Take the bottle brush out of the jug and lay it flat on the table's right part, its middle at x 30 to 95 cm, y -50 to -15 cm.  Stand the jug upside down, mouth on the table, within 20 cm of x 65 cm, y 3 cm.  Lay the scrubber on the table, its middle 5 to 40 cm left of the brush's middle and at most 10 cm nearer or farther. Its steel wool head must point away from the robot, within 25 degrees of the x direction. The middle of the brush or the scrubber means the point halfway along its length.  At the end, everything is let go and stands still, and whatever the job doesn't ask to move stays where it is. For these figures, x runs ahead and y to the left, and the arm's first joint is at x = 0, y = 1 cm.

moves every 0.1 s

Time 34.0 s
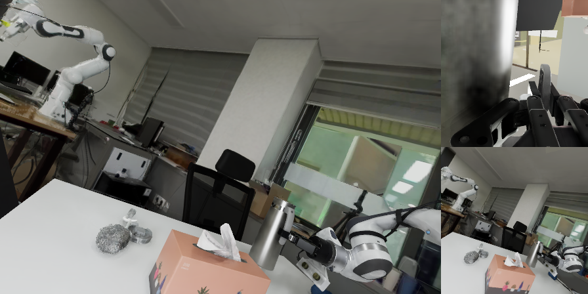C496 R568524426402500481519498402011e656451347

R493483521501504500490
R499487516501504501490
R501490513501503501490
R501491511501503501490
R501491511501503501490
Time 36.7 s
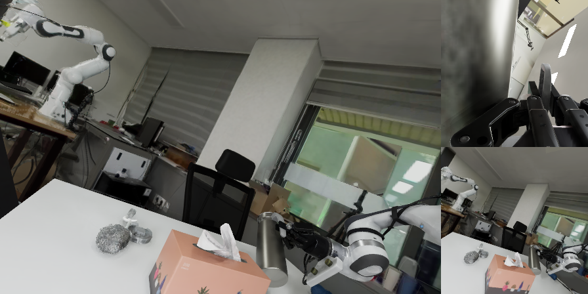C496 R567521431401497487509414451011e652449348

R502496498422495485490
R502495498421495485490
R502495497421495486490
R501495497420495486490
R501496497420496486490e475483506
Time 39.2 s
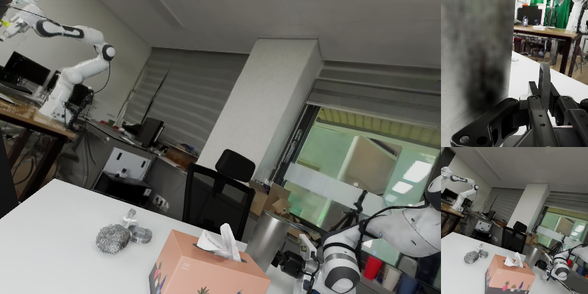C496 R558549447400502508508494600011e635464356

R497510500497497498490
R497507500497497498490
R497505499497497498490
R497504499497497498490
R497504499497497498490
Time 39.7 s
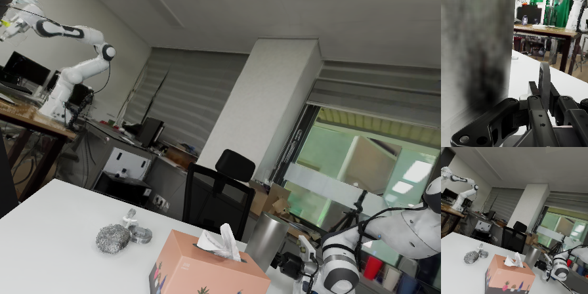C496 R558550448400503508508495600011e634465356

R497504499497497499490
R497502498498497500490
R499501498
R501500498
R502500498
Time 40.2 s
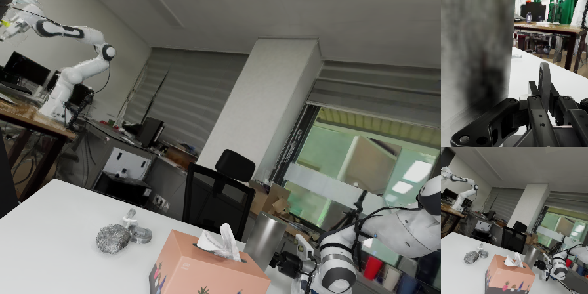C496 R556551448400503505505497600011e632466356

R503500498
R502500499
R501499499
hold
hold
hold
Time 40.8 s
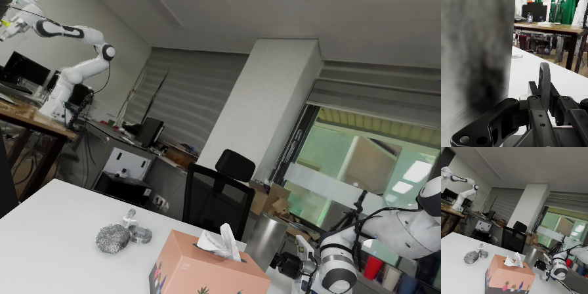C496 R557551447400503505505497600011e632467356

R501499500500500500516
R500499500500500500516
R500499500500501500516
R500502500500501499508
R499503499
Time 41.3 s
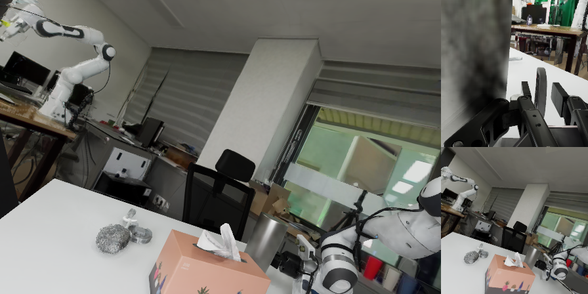C496 R557550448400502505505498600027e633467356

R499504498
R499504498
R499504499
R499503499
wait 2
R514498499
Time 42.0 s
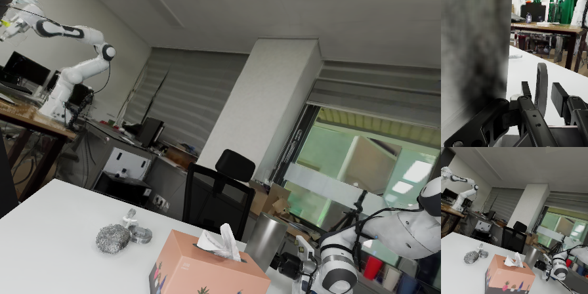C496 R557551447400503505505498600027e633466356

R529496498
R541492499502499499500
R547489499503498498500
R535477504508494494500
R521467511512490489500
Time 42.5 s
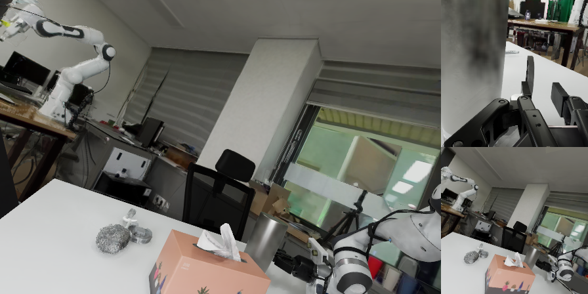C496 R570548449400507505505494600027e637464355

R507459517516487485500
R499455521518486482500
R495456522519485481500
R495458522519485481500
R495463520519485481500
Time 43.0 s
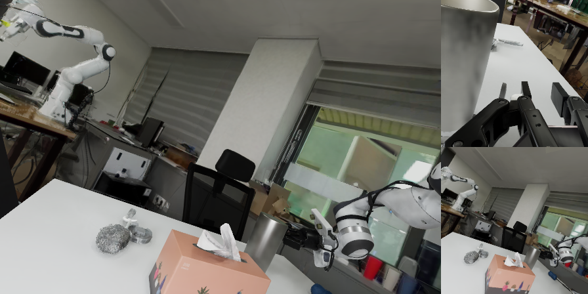C496 R570531457404527494487473595027e633453356

R494466518518485481500
R490470513518484481500
R486472509518483481500
R481475504517482482540
R477477500516482482540
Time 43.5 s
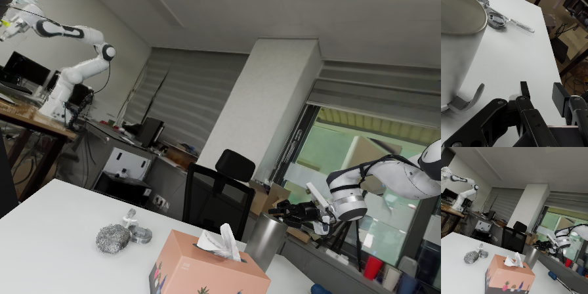C496 R566519462415551487463459583034e624446356

R473480495516481482540
R470483491516480482540
R465486488515480482538
R462489485515480482530
R460492483514480483522
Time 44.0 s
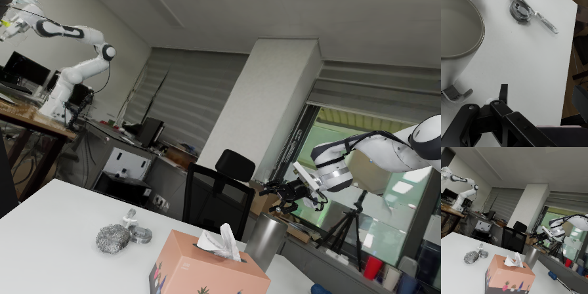C496 R553512458432570480436456563075e612439354

R460493481514480483514
R461494479514481483505
R462494478514481483500
R462494477513481483500
R463494476512482484500
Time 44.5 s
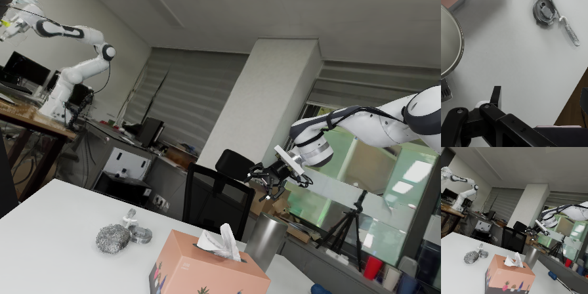C496 R536509451452586480416462538084e599431350

R463496475511483485500
R463498475511484486500
R464500474510485486500
R464501474510486487500
R465502473509487488500
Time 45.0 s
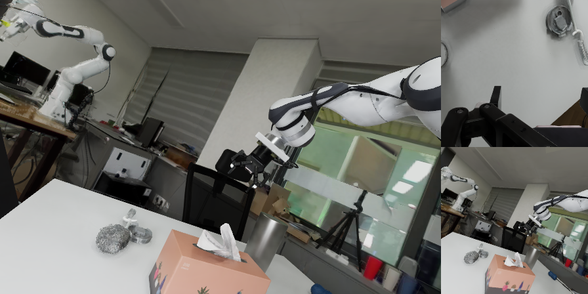C496 R520509442471594485405473516084e588425344

R465503472508489489500
R466504471507491490500e471488478
R466506471506493490500e472489478
R466507470506494491500
R466508470505495492500
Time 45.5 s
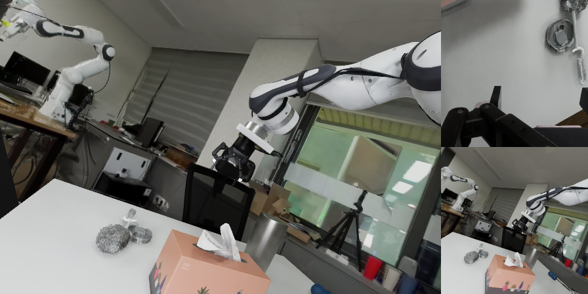C496 R505511432483598490402483502084e579422337

R467510469504497493500
R468511469504498494500
R469513469503499495500
R469513468503500495500
R469514468503500495500
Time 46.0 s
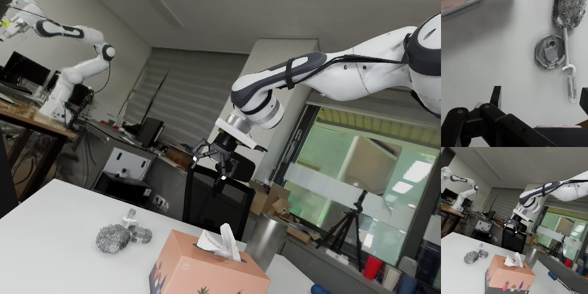C496 R492516420488599494401488498084e572421332

R468514468503501495500
R468513468502501496500
R467514469502501496500
R467514470502500496500
R467516471503500496500
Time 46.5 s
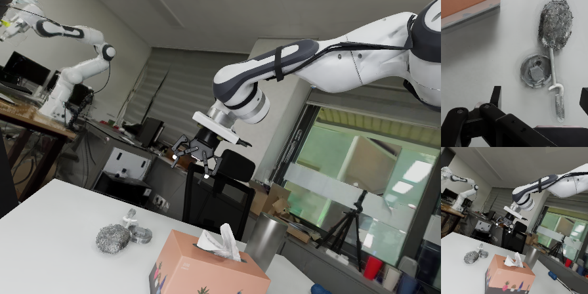C496 R481520407492600495400492497084e566421327

R465518472503500496500
R464520473503501496500
R473516483503501497500
R474515486503501498500
R476513489502501498500
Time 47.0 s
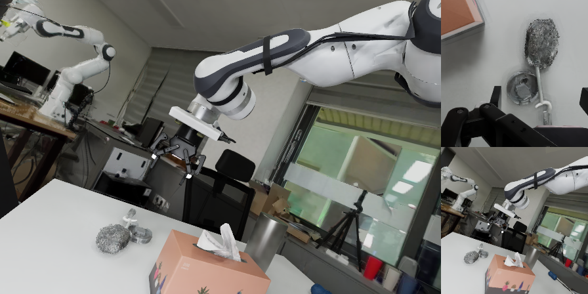C496 R471525397495600497400495496084e561423323

R476512489502501498500
R479510493502501498500
R479510494502501498500
R481509496
R482509496
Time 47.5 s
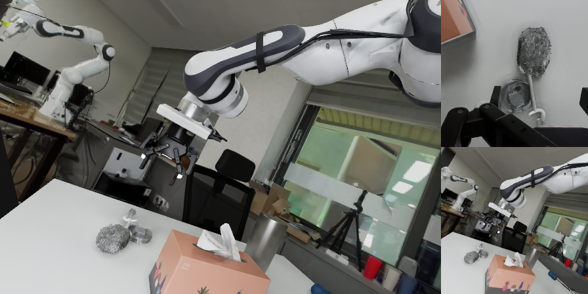C496 R466528392496600498400496496084e559425321

R483509497
R484508497502500498500
R484508497502500498500
R484508497502500498500
R485507497
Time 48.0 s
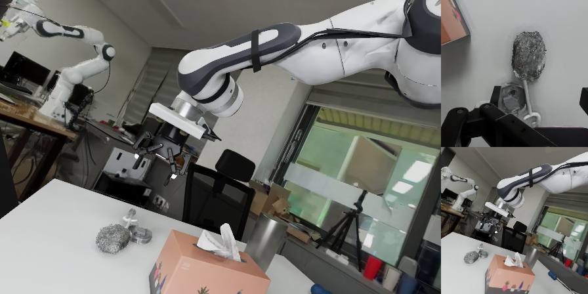C496 R463529390496600499400496496084e557426321

R487506499
R490505501
R492505502
R492504502
R492504502
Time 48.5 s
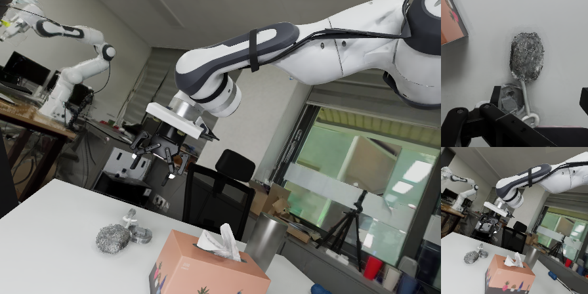C496 R462529390497600499400497496084e556427320

R492504502
R493503501
R494500502
R495497502
R497495502
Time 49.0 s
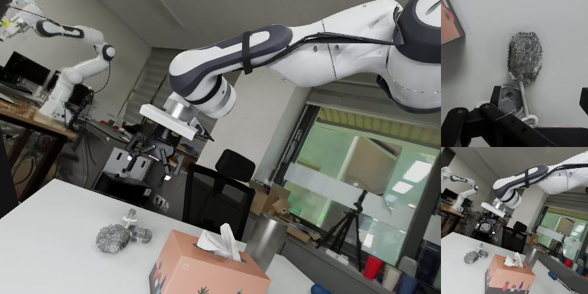C496 R460531390498600500400498496084e554430320

R499496502
R501497501
hold
R502501499
R502501499
R502501499
R502501499
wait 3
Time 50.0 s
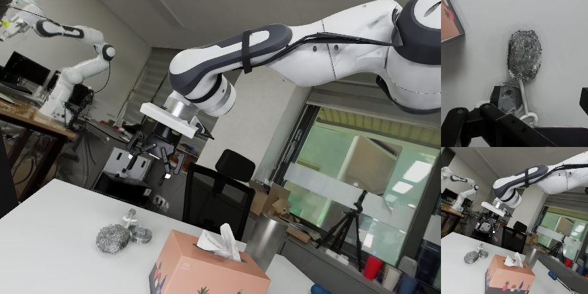C496 R460531390498600500400498496084e554431320

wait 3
R499498499
R499498499
R499513500
R499528500500500499500
R499542501
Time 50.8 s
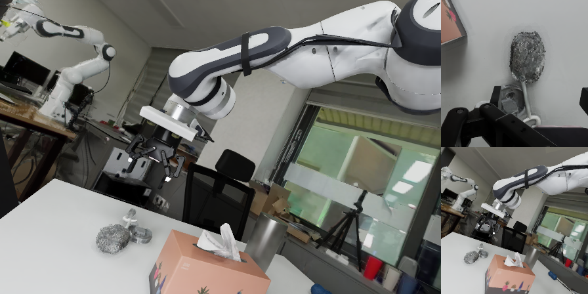C496 R462534390499600500400499497084e554432320

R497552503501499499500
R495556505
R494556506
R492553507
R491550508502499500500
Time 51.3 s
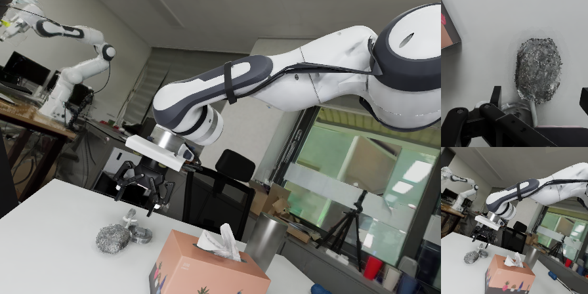C496 R463553389501600499400501496084e552441322

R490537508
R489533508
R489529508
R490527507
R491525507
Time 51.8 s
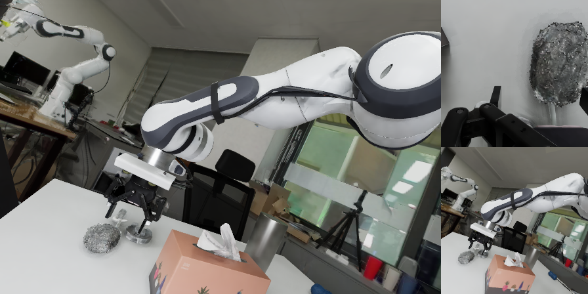C496 R463564390502600499400502496084e550450323

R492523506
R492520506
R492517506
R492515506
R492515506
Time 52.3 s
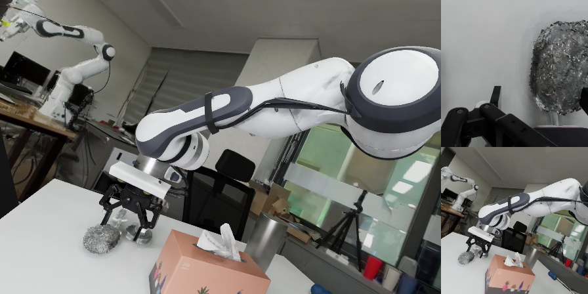C496 R462569390502600500400502496084e550455324

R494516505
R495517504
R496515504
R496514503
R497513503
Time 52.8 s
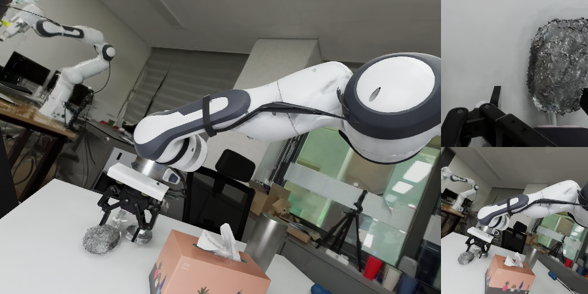C496 R462570391501600500400501496084e550457324

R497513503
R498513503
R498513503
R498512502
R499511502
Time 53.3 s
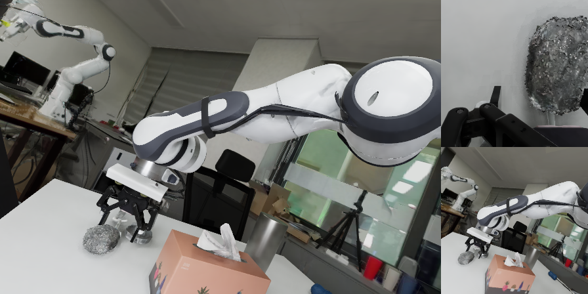C496 R461570391501600500400501496084e550458324

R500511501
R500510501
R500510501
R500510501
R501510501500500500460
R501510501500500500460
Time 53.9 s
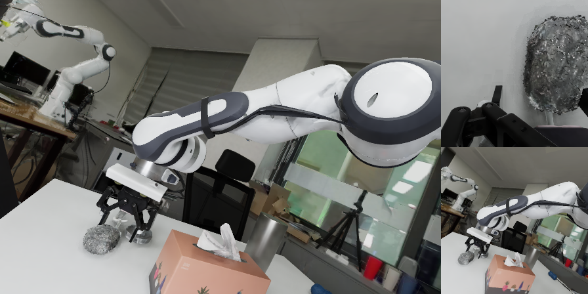C496 R460570391500600501400500496077e550458324

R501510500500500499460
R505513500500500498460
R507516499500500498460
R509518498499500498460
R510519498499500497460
